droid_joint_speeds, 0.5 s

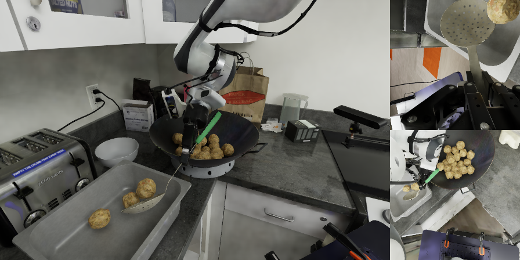R joints 4 26 1 -110 35 95 114, 445 197 177, -58 54 -61, 52 -33 -79, 17. Camera 47 362 492, 80 -39 -46, -44 -90 1

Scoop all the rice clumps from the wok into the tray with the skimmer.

[0.04, 0.07, -0.03, 0.17, 0.09, -0.24, 0.62, 1.00]
